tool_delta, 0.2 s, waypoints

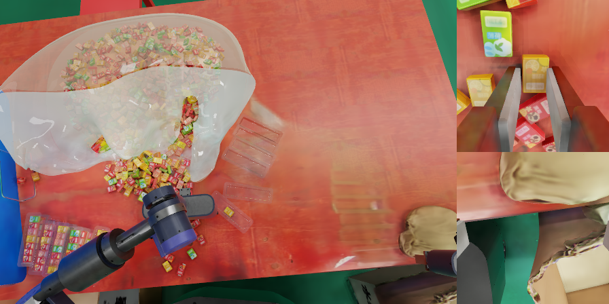R 426 746 -29, 0 100 2, 100 0 -4, 90. L -155 834 84, 1 100 0, 100 -1 8, 17. Camera 853, -6 95 30, 100 7 0

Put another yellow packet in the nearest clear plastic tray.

R499499502500500500500 L500500500500500500492
